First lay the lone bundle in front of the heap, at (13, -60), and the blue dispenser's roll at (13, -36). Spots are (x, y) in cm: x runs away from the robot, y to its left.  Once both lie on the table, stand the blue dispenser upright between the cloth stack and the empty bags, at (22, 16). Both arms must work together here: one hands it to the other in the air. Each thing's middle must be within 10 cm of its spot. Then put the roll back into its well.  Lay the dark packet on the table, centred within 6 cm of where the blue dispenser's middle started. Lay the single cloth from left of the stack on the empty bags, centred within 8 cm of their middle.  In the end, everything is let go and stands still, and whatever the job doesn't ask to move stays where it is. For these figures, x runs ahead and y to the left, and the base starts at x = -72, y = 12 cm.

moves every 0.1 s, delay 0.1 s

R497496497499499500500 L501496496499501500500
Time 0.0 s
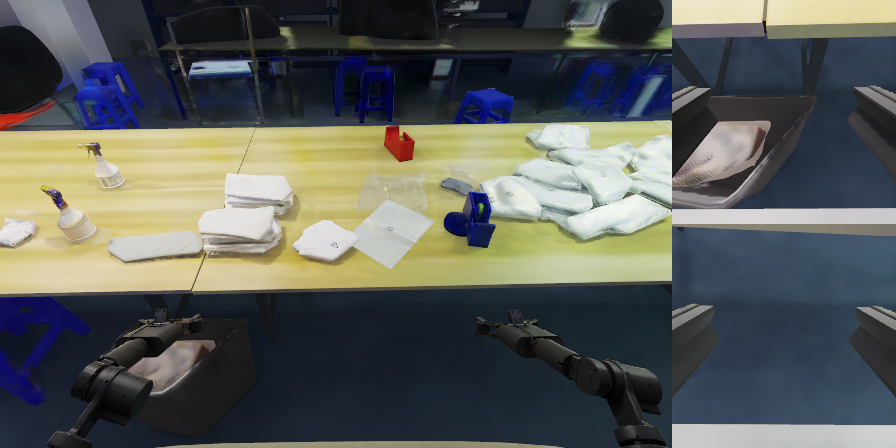C541 R605697373502567574600496501077e606641238 L392694374497564576600502502079e390641237 E500541

R494492493497498500500 L499489494499502500500
R494491492497498499500 L499487494499502501500
R495492492497498499500 L500487493499502501500
R494492492497498500500 L500487493499502500500
R494492492497499500500 L499488493498502500500
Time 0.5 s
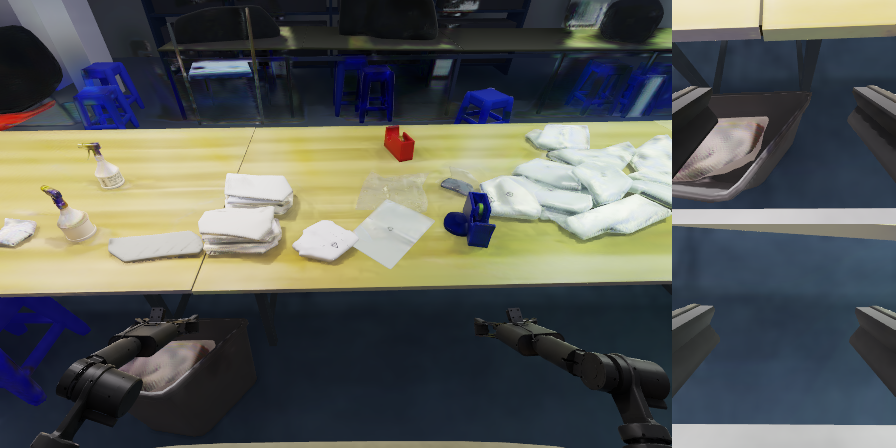C541 R601693369499571571600497505077e606641238 L393688370500567574600501499079e386641236 E500541

R495492492497499499500 L499488494498503501500
R495491492497498499500 L499488494
R496494494 L499491496500501500500
R497495494498499500500 L500491496499502500500
R495493493497498500500 L500488494498502501500
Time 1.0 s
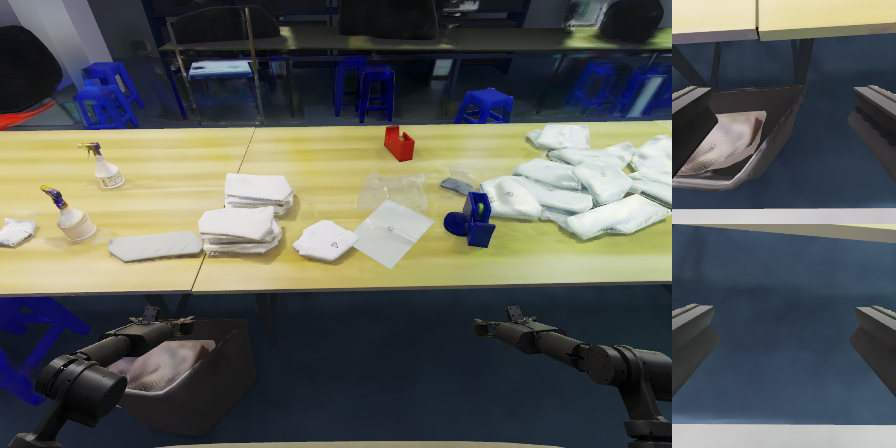C541 R598688366497574568600497508077e606641239 L393683366503570572600501495079e382639236 E500541

R494492492497498499500 L499487493499502501500
R494492492497499499500 L499488494499502500500
R495491492496499500500 L499487494499502500500
R495489492496498500500 L499485493499502501500
R495489492497498499500 L500486493499502501500
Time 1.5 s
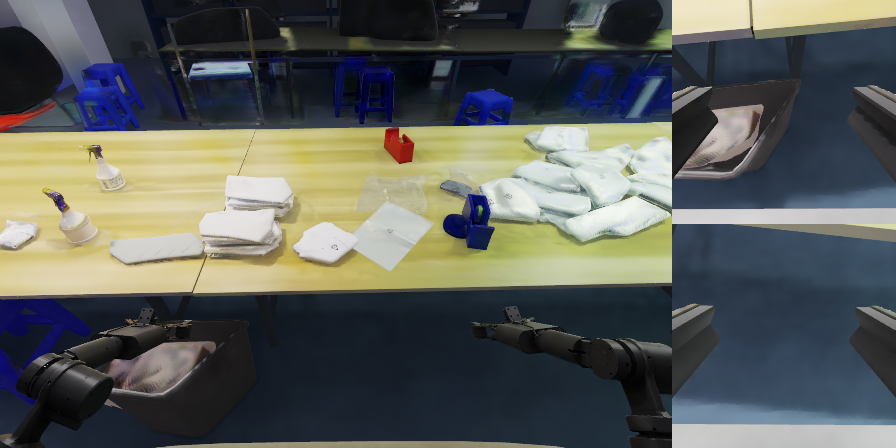C541 R593685365494577563599498512077e605638243 L392680363505572569600501491079e377637237 E500541

R494490491497498499500 L500486493498503500500
R497493494 L499489496e491483499
R497492494498499500500 L498488497500501501500
R495492492497499499500 L499487495499502501500
R494490492497498499500 L500485494499502500500
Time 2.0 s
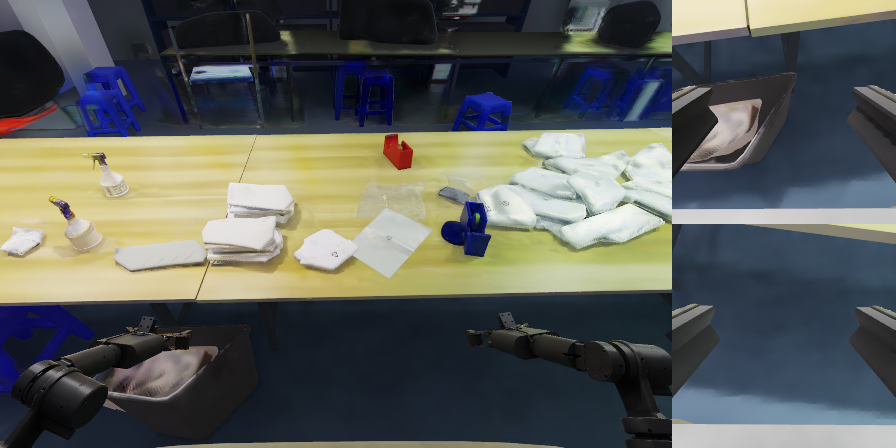C540 R593685360493580560599498515077e609634240 L396679357508575566599501487079e377631232 E500541

R494489492497498500500e506479500 L500486493499502500500
R495489491497499500500e506479500 L499486493499502501500
R495490491497498499500 L499485494499502501500
R495489492497498499500 L500485494498502500500
R495489492497498499500 L500485494498502500500
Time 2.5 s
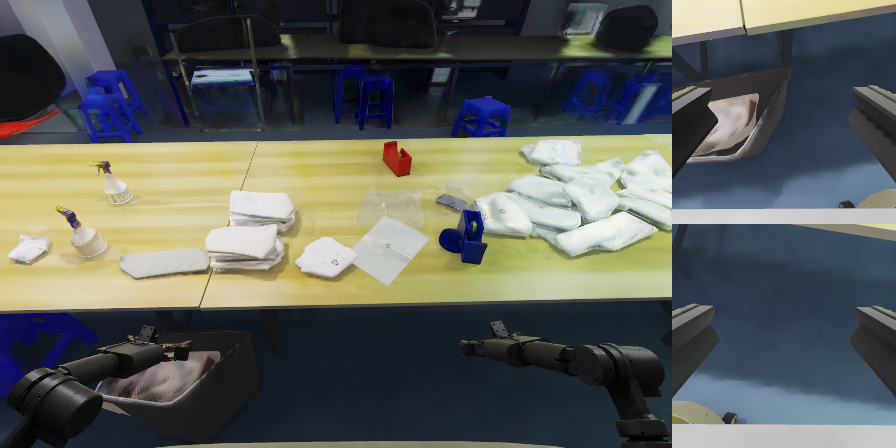C541 R591696357490582556598499519077e611640240 L399689353510577564599500484079e377636230 E500541

R497493494 L499489497
R497493494498499499500 L499489496500502501500
R495492492497499500500 L499487494499503501500
R495489492496498500500 L499485494
R495489492496498499500 L500486494499502500500
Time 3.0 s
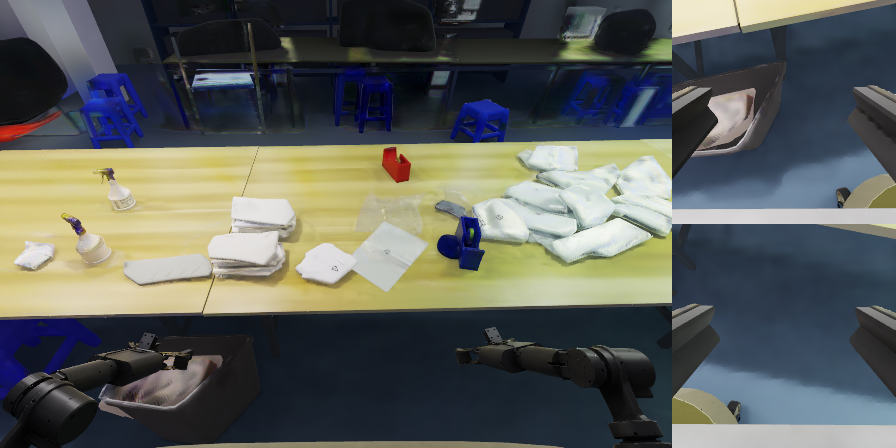C542 R585701351489585552598500521077e608641238 L397693348513579560598500480079e371636228 E500541

R495489492497499499500 L500486494498503500500e489477499
R495490491497499499500 L499485494
R495490491497498499500e505480501 L499485494499502501500
R494489492497498500500e506481501 L500486494499503501500
R497492494 L500489497
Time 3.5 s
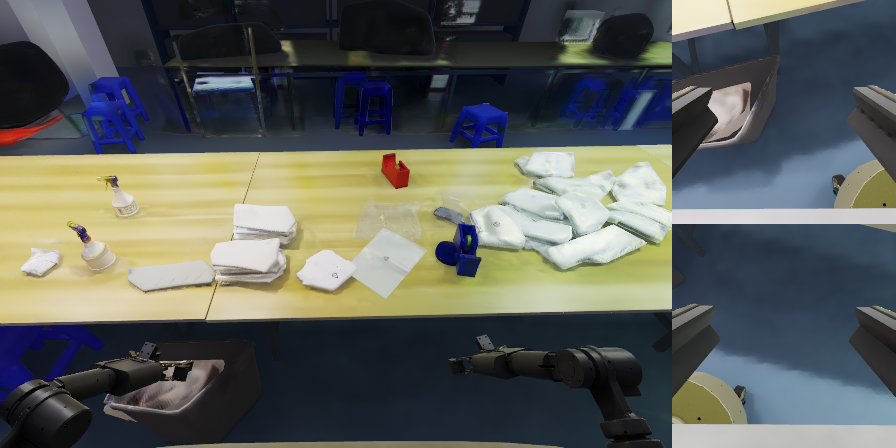C541 R581701349487588546596501526077e609637241 L398692343515581557597499476079e370632226 E500541

R500497497 L498494500
R502500498 L498497502
R502500499 L498498502
R502500499 L499497502
R502500499 L499497502
R502501499 L499498502
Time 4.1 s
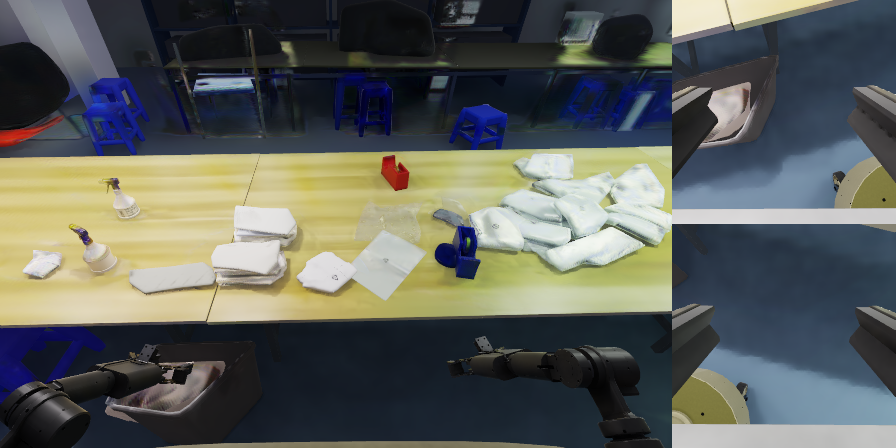C541 R580705348487588546597501526077e607640241 L398697345516581556597500474079e367634228 E500541

R502500499 L499499501
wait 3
B505499501
B510498503
B515498504
B518497505
B518497505
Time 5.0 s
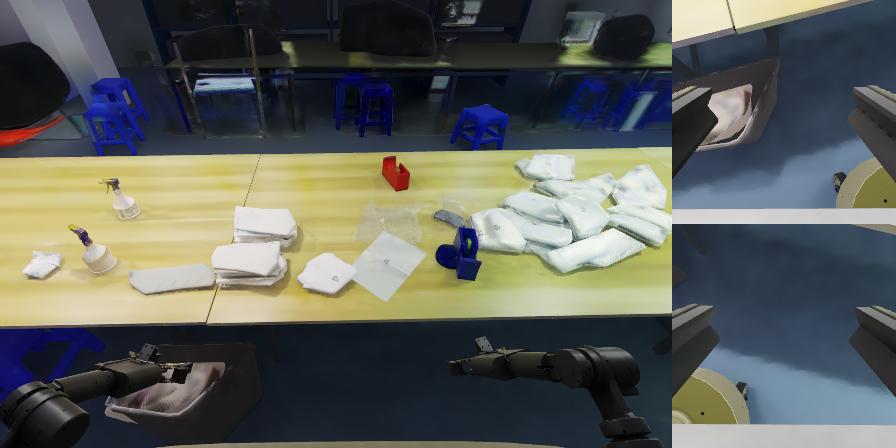C541 R580706350487588546597501526077e608640242 L397697346515581557597500474079e366634229 E500541

B518496506
B518496506
B519496506
B519496506
B519496506
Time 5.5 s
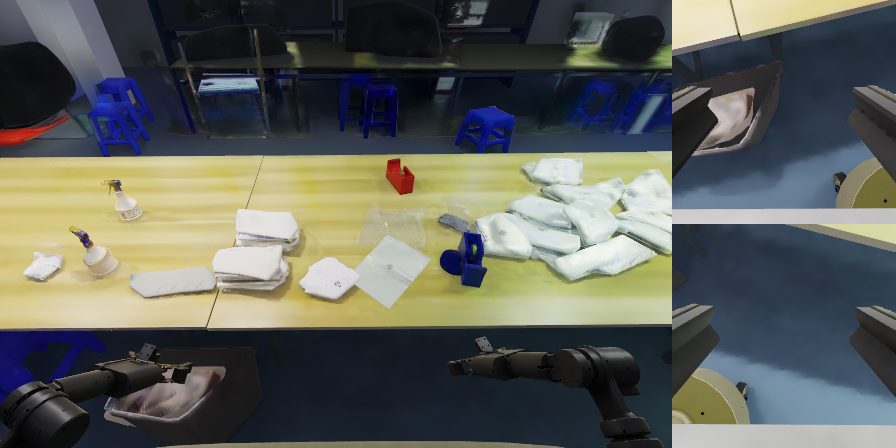C541 R580705348487588546597501525077e607639241 L398696346516581557596500474079e366633229 E500541

B519496506
B519497506
B518497506
B518497506
B518496506
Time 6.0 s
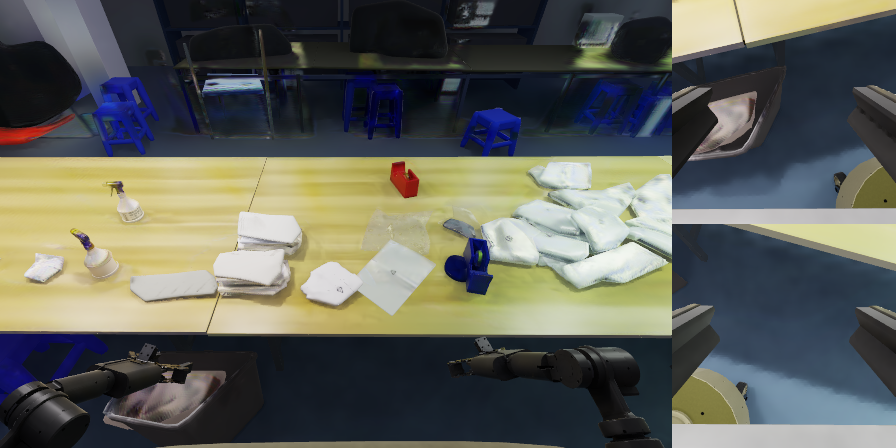C541 R585705353487588546597501525077e612640245 L402696350515581557597500474079e371633233 E500541

B519496505
B519496505
B519496506
B519496506
B518496506
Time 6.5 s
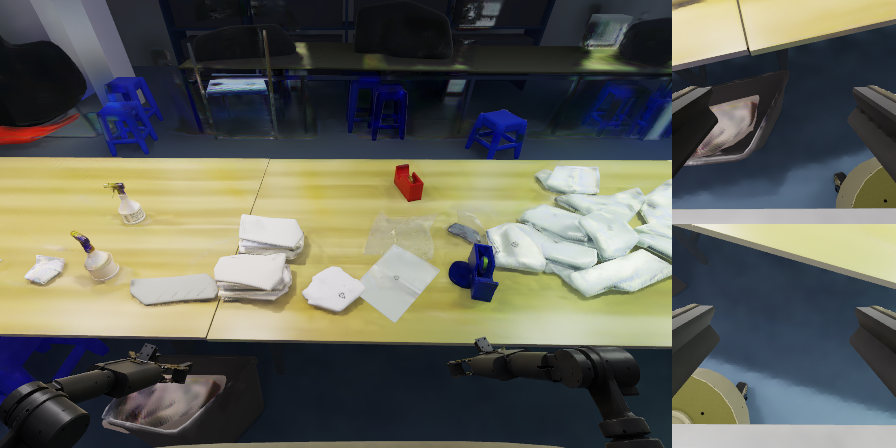C541 R581704351487588546597501525077e608639244 L398695348515581557597500474079e367632231 E500541

B518496506
B518496506
B519497506
B519497506
B519497506
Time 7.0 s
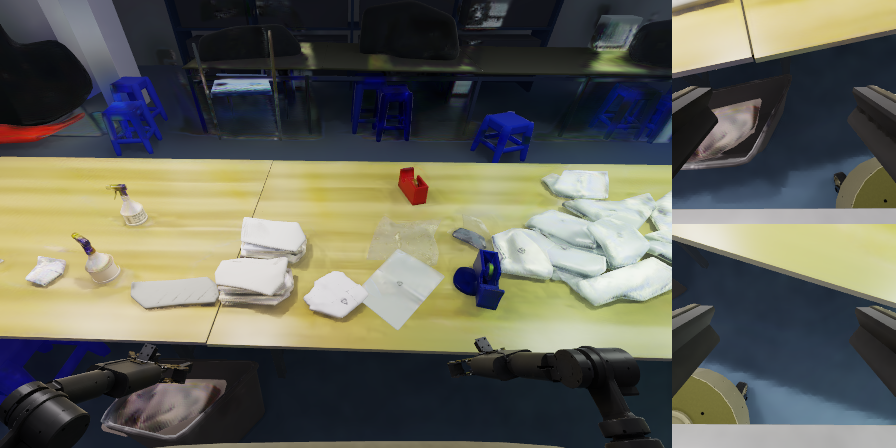C541 R582705349487588546597501526077e610639242 L400696346515581557597500474079e369633228 E500541

B519496506
B519496506
B518496506
B518496506
B518496506
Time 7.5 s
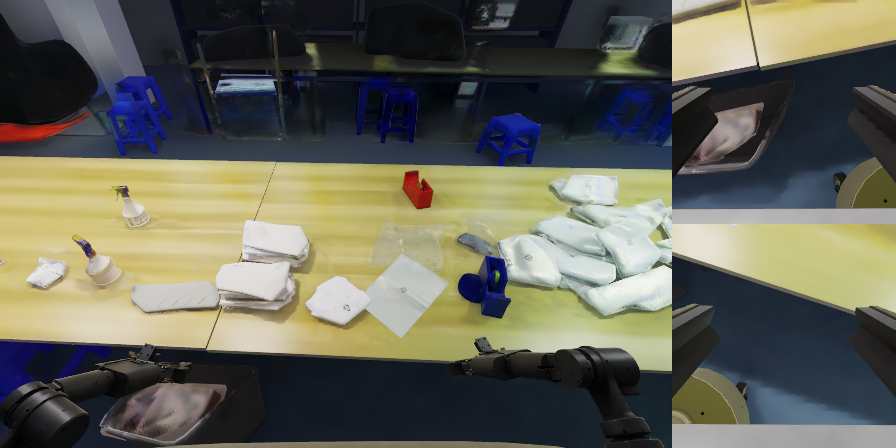C541 R583705349487588546597501526077e610639242 L400695346515581557597500474079e369632229 E500541

B519496506
B519496506
B519496505
B519497506
B518497506
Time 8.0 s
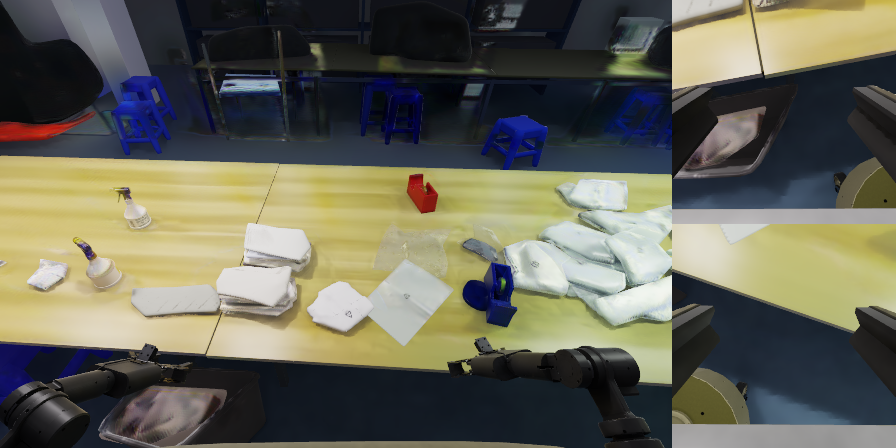C541 R583704351487588546597501526077e611639244 L400695346515581557597500475079e370632229 E500541

B518497506
B518496506
B519496506
B519496506
B519496505
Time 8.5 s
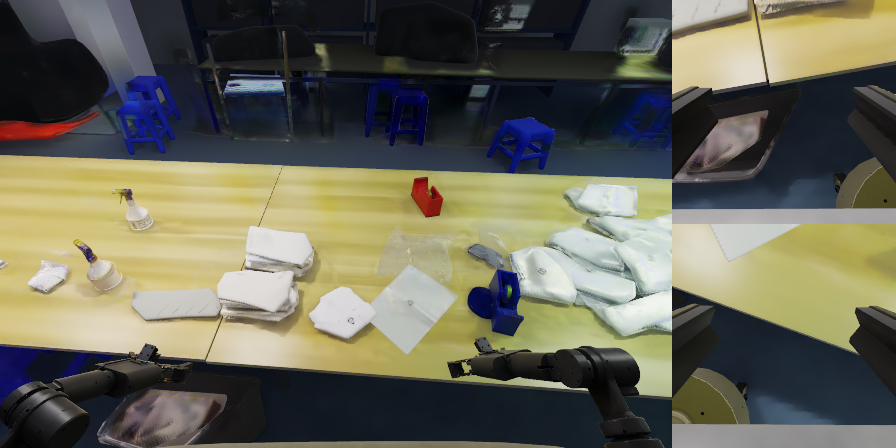C541 R582708349488588546597501524077e608643241 L400699348516581557596500473079e367636232 E500541

B519496506
B518496506
B518496506
B518496506
B518496506
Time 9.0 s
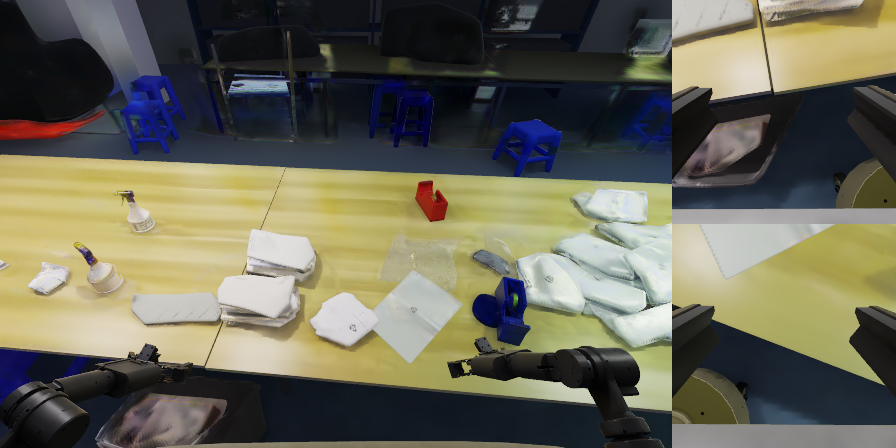C541 R580705352487588546596501526077e608639245 L397696347515581557597500475079e367633230 E500541

B519497506
B519497505
B519497506
B519496506
B519496506
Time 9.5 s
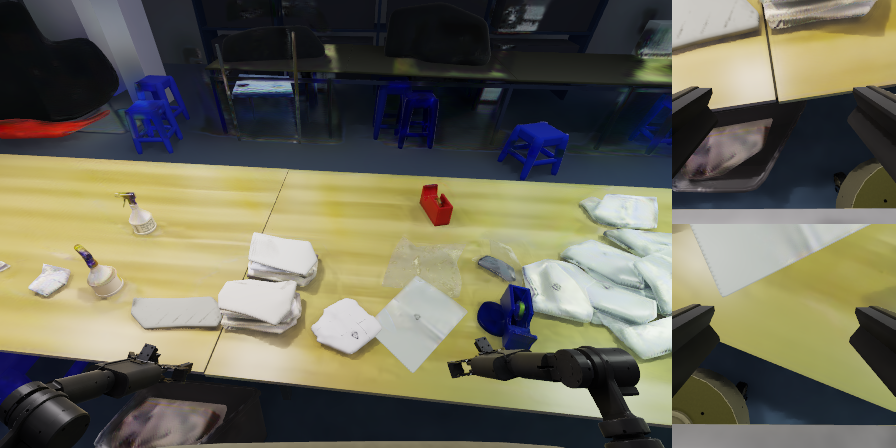C541 R583706351486588545596501527077e613641244 L401697344514581557597500476079e372634227 E500541

B518496506
B518496506
B518496506
B518496506
B519496506
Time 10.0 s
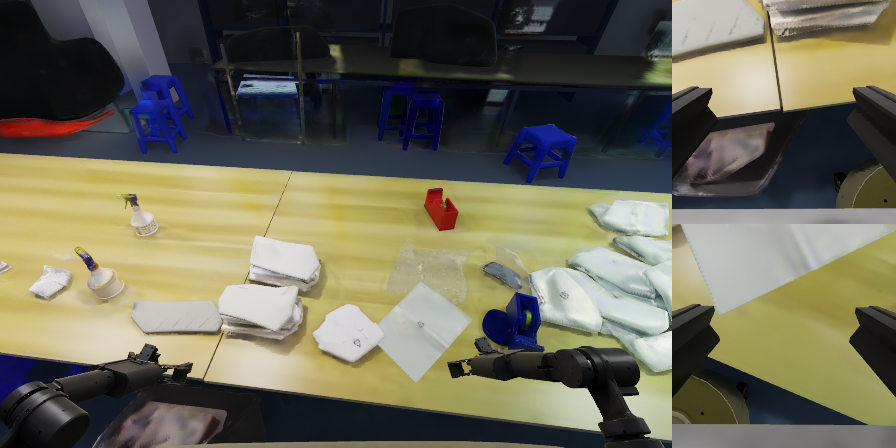C541 R579706347488588546597501524077e605640240 L396697347516581557596500473079e364634230 E500541

B519497506
B519497505
B519497505
B518497506
B518497506
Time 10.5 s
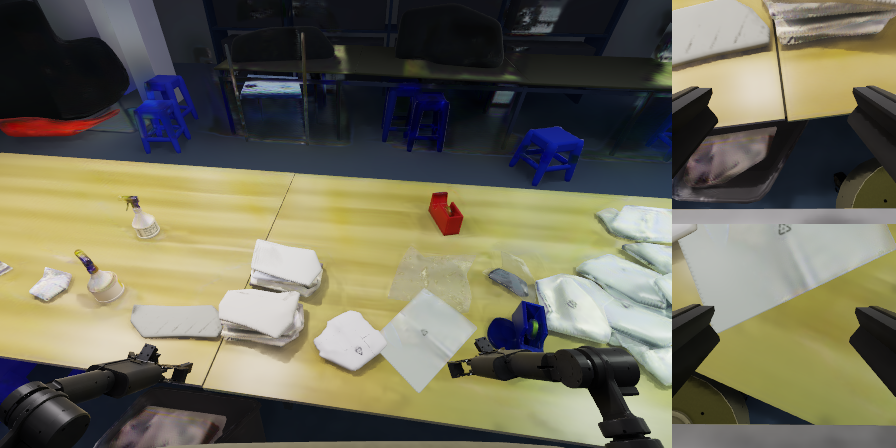C542 R580706348487588546597501526077e608640241 L397697344515581557597500474079e366634227 E500541

B518497506
B519497506
B519496506
B519496506
B519497506
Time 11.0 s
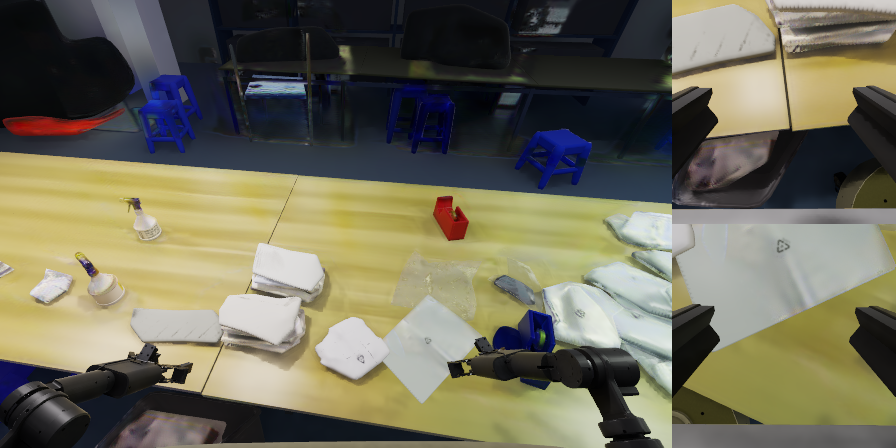C540 R580701349487588546597501525077e607636242 L397692346515581557597500474079e366629229 E500541

B518497506
B518497506
B518497505
B519497506
B519497506
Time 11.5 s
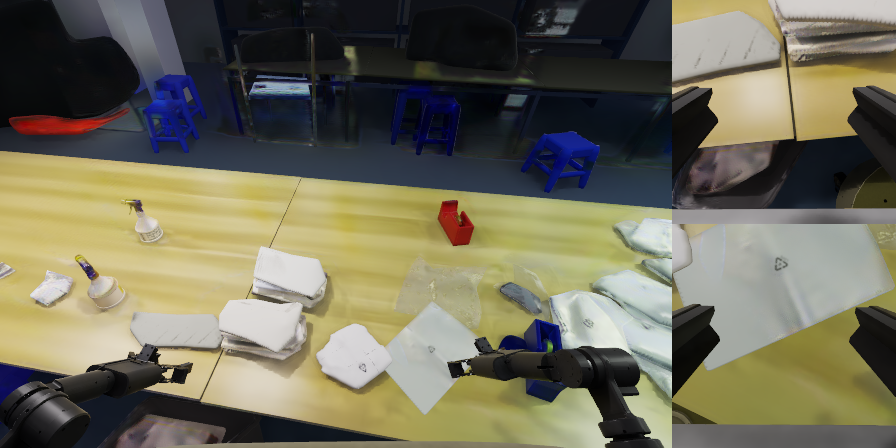C541 R581703354487588546597501526077e609638247 L398694350515581557597500475079e367631233 E500541

B519497506
B519497506
B519497506
B519498506
B519498506
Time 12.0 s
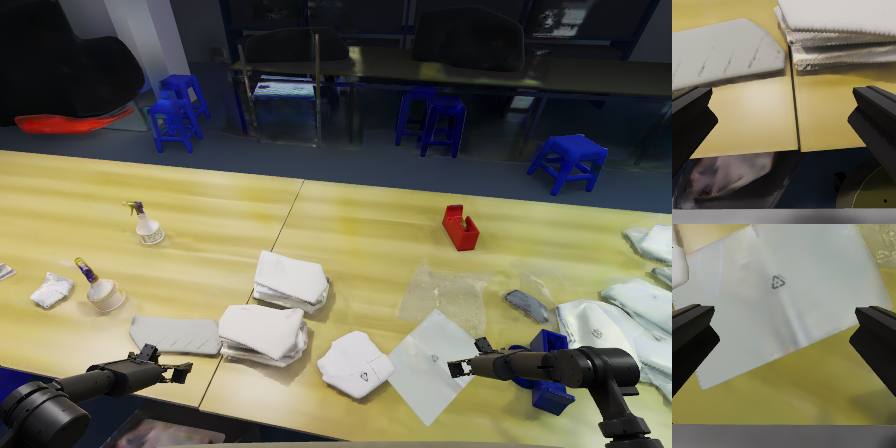C541 R582704350487588546597501526077e610639242 L399695345515581557597500475079e369632228 E500541

B519498506
B518498506
B518498506
B518498506
B519497505
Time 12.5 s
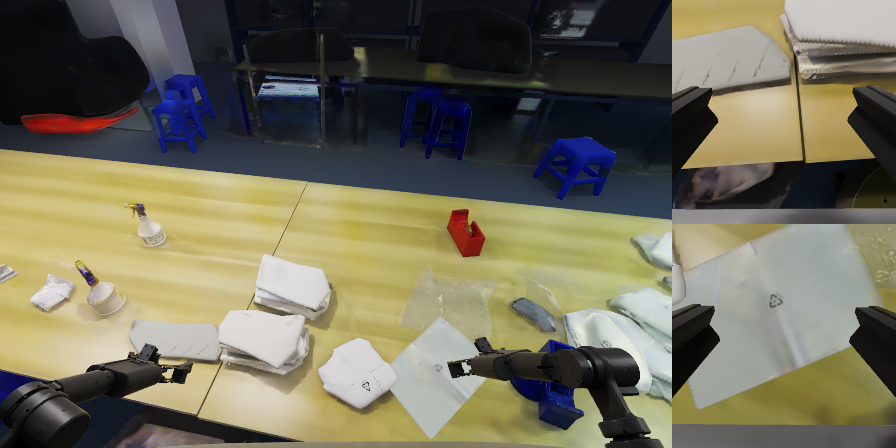C540 R579703349487588546597501525077e606638241 L396694346516581557596500474079e364631229 E500541

B519497505
B519497506
B519498506
B519498506
B519498506
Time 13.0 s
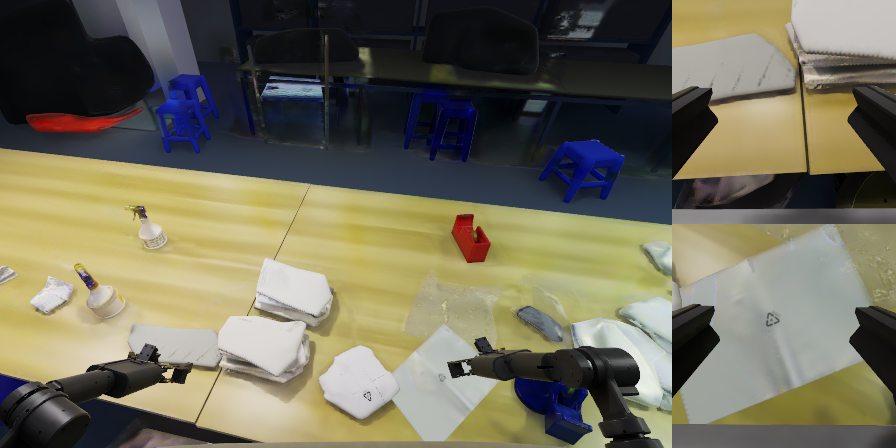C541 R577707349487588546597501526077e605641242 L394698345515581557597500475079e363635228 E500541

B519498506
B519498506
B519498506
B519498506
B519497506
